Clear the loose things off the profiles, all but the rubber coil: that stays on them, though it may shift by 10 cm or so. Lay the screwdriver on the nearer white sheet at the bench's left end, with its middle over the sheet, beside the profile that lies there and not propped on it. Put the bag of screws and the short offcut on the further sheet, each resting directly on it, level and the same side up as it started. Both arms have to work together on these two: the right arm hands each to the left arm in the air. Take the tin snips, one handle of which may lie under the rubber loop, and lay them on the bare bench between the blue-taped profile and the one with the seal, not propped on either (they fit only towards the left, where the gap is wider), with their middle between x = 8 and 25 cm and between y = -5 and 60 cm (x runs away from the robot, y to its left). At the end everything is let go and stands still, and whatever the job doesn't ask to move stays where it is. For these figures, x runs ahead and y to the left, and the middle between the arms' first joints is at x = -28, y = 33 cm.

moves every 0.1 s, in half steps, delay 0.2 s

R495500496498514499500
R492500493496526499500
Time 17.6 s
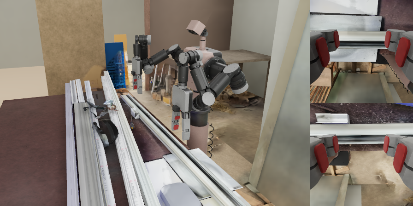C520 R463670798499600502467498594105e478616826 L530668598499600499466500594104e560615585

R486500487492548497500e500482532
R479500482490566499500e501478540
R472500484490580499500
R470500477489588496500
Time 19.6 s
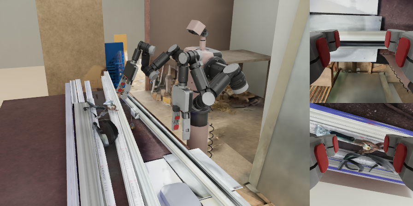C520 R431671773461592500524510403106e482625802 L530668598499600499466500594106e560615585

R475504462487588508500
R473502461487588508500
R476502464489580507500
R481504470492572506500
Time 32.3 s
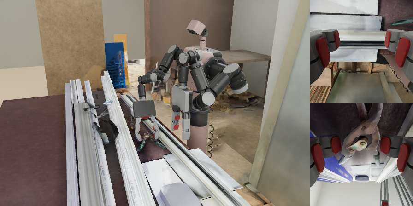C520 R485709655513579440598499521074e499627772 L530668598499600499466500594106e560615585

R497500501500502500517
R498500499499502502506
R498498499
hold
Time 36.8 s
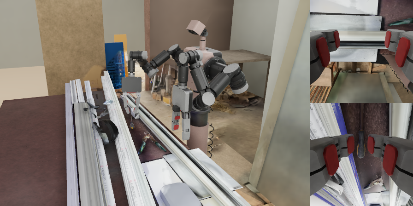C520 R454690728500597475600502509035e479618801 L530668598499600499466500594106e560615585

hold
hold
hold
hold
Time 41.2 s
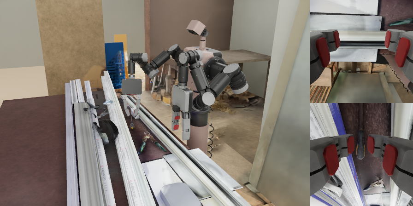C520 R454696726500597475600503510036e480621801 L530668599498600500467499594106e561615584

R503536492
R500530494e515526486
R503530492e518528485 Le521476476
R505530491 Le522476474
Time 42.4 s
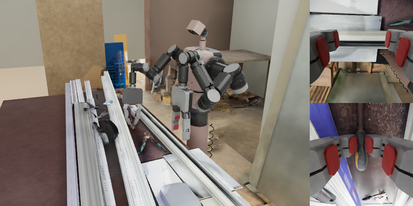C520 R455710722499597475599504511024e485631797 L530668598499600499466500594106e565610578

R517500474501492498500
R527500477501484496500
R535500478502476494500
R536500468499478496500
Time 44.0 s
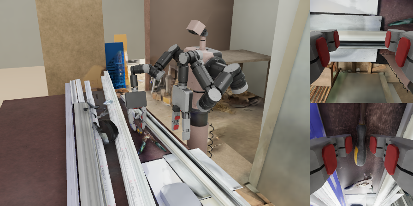C520 R467709701510595472595499531043e489621782 L530668598499600499466500594106e566609578

R490428524
R478428539497504501540 L488502515504490499460
R468434555497508503540 L479506531508480496460
R452446577494516506526 L461510558513464494488
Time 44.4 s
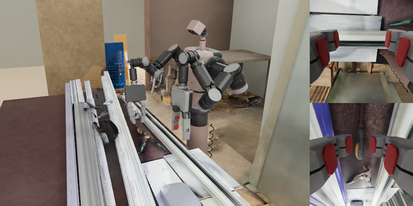C520 R465695707510595471596499530068e485619787 L529668599499600501463499593059e565609579

R441454592491520508511 L447512579517452493482
R436460601491522508500 L438514593522446493509
R436460601491524508500 L434514600524440491500
R435464602491524508500 L435516602524440491500e463526551
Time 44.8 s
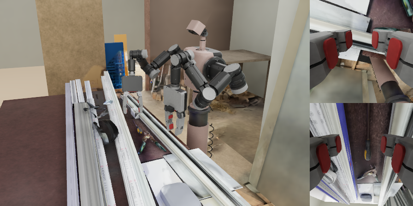C520 R455685722502594466598505518094e481621800 L521670612502599511438492578048e560609584

R434468604494522506500 L435518602522444493500e467534554
R435476609494524504500 L436522607519448494500
R437480609493524502500 L438522608517450493500
R439488610494524500500 L440524606515454493500
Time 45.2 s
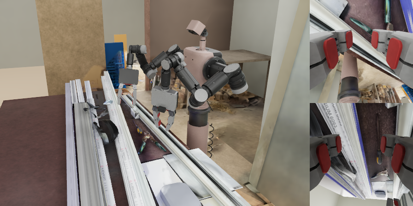C520 R441676746490591461599510499094e480624820 L504674636497596529408486538050e552615595

R438492612494524500500 L440526606513458494500
R438496612494524498500 L442530607510464495500
R439502615495524496500 L446532608508466496500
R442506613496522494500 L446532608506468496500
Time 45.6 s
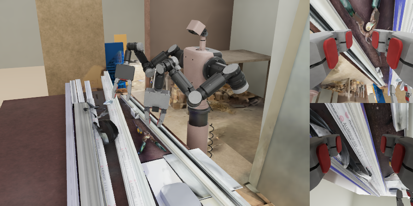C520 R429674767484590458598510484094e482624833 L492679655491593536401488508048e548620605

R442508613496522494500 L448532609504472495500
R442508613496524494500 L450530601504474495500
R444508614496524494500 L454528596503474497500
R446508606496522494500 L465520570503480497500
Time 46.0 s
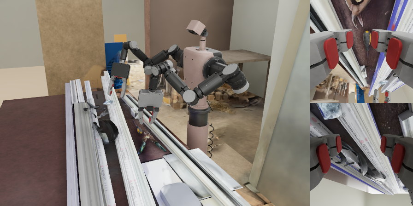C520 R417676790481589458595505468094e484621843 L480685677485592537402491483048e544622619

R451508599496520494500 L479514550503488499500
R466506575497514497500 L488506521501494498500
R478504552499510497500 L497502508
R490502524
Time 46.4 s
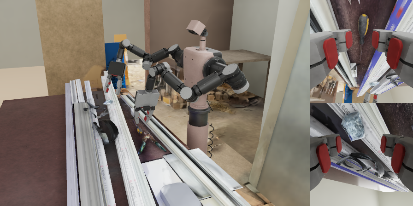C520 R406677811478588458589500454094e484613848 L473690690483592536405493471049e542621629

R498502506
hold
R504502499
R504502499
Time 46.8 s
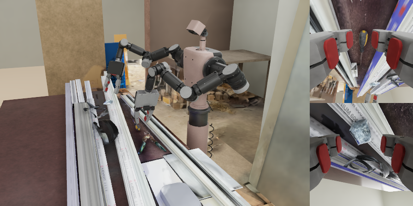C520 R404678816478588458587499451094e484609849 L474690691483592536405494471049e542621630

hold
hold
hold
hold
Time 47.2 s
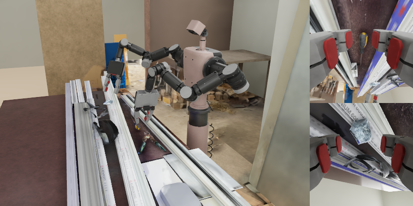C520 R404677816477588458587500451094e484609849 L474690691483592536405494471049e542621630

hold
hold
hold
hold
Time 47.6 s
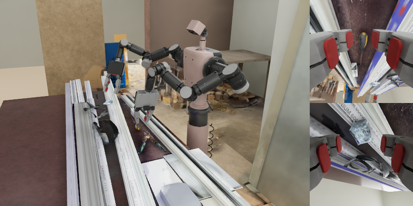C520 R404677816477588458587500451094e484609849 L474690691483592536405494471047e542621630

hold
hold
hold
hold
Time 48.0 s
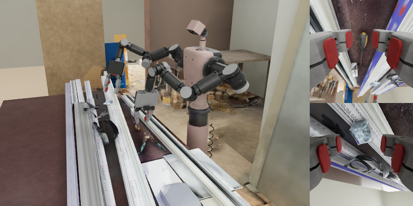C520 R404677816477588458587500451094e484609849 L474690691483592536405494471049e542621630

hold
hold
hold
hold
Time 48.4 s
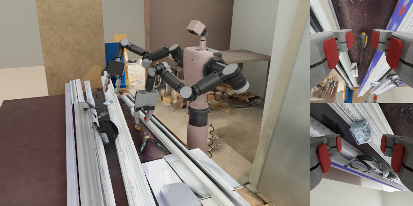C520 R404677816477588458587500451094e484609849 L474690691483592536405494471047e542621630

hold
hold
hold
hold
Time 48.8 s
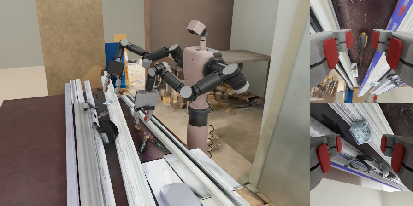C520 R404677816477588458587500451094e484609849 L474690691483592536405494471050e542621630

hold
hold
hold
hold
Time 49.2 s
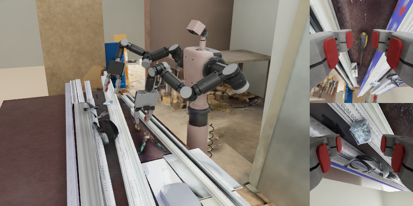C520 R404677816477588458587500451094e484609849 L474690691483592536405494471046e542621630

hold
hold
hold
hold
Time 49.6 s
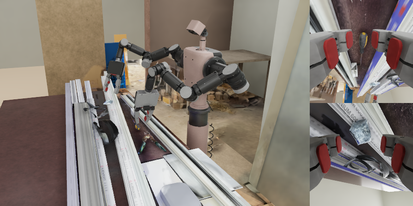C520 R404677816477588458587500451094e484609849 L474690691483592536405494471050e542621630

hold
hold
hold
hold
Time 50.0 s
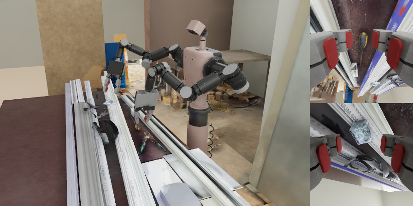C520 R404677816477588458587500451094e484609849 L474690691483592536405494471046e542621630

hold
hold
hold
hold
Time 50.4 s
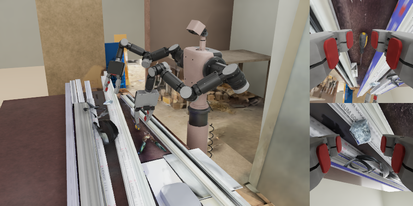C520 R404677816477588458587500451094e484609849 L474690691483592536405494471050e542621630

hold
hold
hold
hold
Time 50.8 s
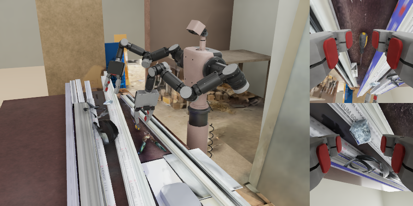C520 R404677816477588458587500451094e484609849 L474690691483592536405494471047e542621630

hold
hold
hold
hold
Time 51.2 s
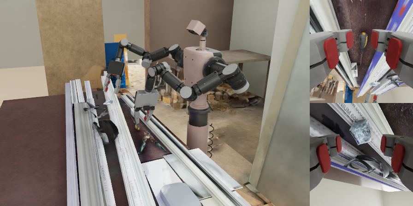C520 R404677816477588458587500451094e484609849 L474690691483592536405494471050e542621630

hold
hold
hold
hold
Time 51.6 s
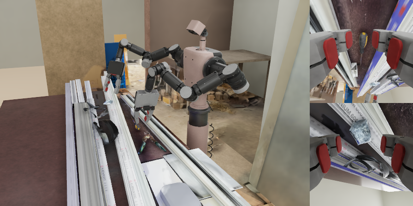C520 R404677816477588458587500451094e484609849 L474690691483592536405494471047e542621630

hold
hold
hold
hold
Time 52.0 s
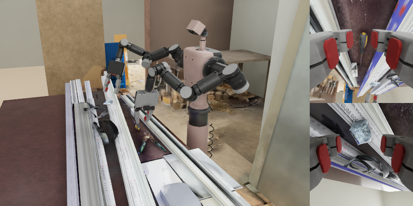C520 R404677816477588458587500451094e484609849 L474690691483592536405494471050e542621630

hold
hold
hold
hold
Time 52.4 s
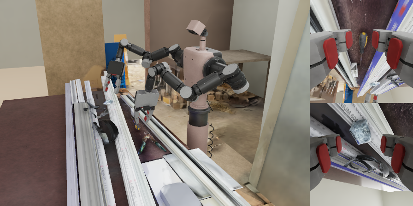C520 R404677816477588458587500451094e484609849 L474690691483592536405494471048e542621630

hold
hold
hold
hold
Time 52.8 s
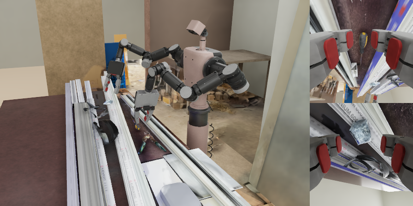C520 R404677816477588458587500451094e484609849 L474690691483592536405494471050e542621630

hold
hold
hold
hold
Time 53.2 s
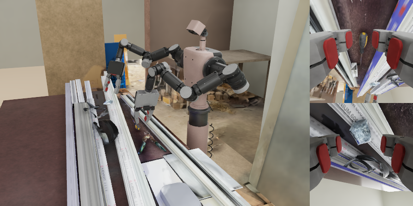C520 R404677816477588458587500451094e484609849 L474690691483592536405494471047e542621630

hold
hold
hold
hold
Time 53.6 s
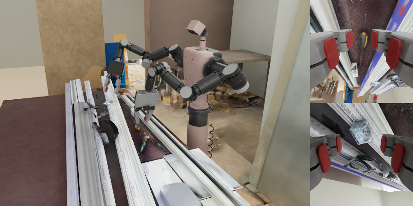C520 R404677816477588458587500451094e484609849 L474690691483592536405494471050e542621630

hold
hold
hold
hold
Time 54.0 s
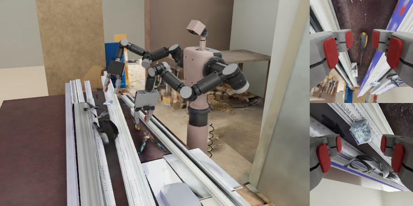C520 R404677816477588458587500451094e484609849 L474690691483592536405494471046e542621630

hold
hold
hold
hold
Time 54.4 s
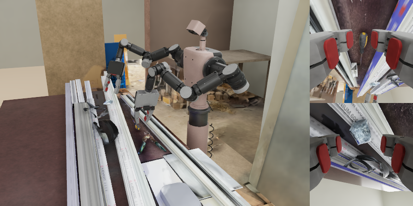C520 R404677816477588458587500451094e484609849 L474690691483592536405494471050e542621630

hold
hold
hold
hold
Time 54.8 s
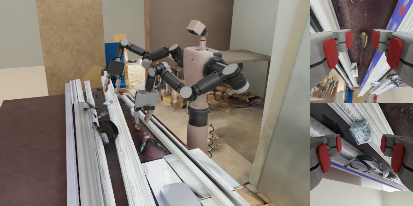C520 R404677816477588458587500451094e484609849 L474690691483592536405494471046e542621630

hold
hold
hold
L493514519505498504495
